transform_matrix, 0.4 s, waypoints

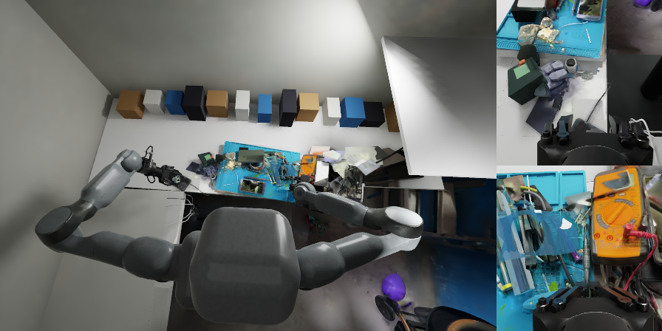R 379 -287 47, 34 -5 -94, -15 -99 0, 6. L 369 349 120, 0 -55 -84, -100 0 1, 58. Camera 61 -42 1257, 33 2 -94, 5 -100 0
right matrix: 0.927 -0.151 0.344 0.379 -0.141 -0.989 -0.054 -0.287 0.348 0.001 -0.938 0.047; gripper: 0.006
left matrix: 0.007 -1.000 -0.003 0.369 -0.837 -0.004 -0.547 0.349 0.547 0.006 -0.837 0.120; gripper: 0.058

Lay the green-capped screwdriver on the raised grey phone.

right matrix: 0.983 -0.154 0.103 0.369 -0.153 -0.988 -0.014 -0.288 0.104 -0.002 -0.995 0.087; gripper: 0.000
left matrix: 0.005 -1.000 -0.003 0.370 -0.836 -0.003 -0.549 0.349 0.549 0.005 -0.836 0.120
